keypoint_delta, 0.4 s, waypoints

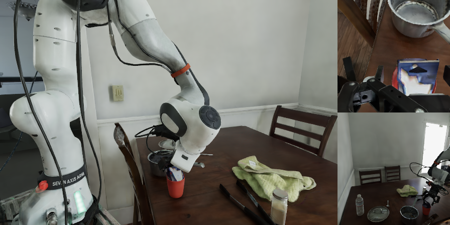R 7 374 667, -30 75 59, 90 1 44, 88. Camera 498, -1 22 98, 100 3 0

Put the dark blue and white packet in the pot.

R501514506499504493507503498
